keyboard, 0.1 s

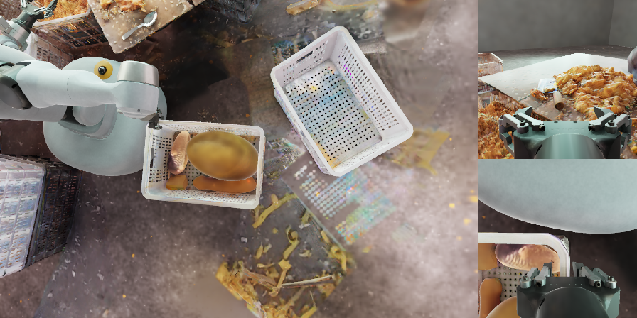R -525 1188 199, -8 99 -9, 8 10 99, 35. L -951 999 727, 39 28 88, 92 0 -40, 102. Camera 1438, -14 99 3, 99 14 0

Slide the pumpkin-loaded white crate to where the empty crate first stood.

R> a1 r1 s6 q1 x4
